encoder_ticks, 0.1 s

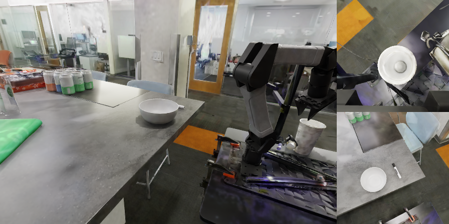R joints -143 63 63 -61 -12 -3, -161 -160 78, -26 -45 -86, -71 69 -15, 36. Camera 96 643 345, 36 -84 -40, -91 -41 5
421,2770,2767,1356,1916,2009,36

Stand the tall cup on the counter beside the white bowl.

404,2913,2908,1375,1951,2031,36
